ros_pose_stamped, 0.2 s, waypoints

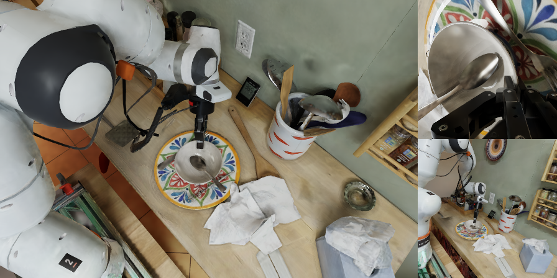R 425 53 50, -39 -35 -85, 65 56 -52, 7. Camera 157 -259 824, 34 35 -87, 73 -69 1
pose: {position: {x: 0.4247, y: 0.0535, z: 0.0504}, orientation: {x: -0.401, y: -0.876, z: 0.247, w: 0.108}}
gripper: {position: 0.0066}

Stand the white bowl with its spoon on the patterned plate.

pose: {position: {x: 0.4228, y: 0.0547, z: 0.0523}, orientation: {x: -0.397, y: -0.877, z: 0.246, w: 0.110}}
gripper: {position: 0.0000}
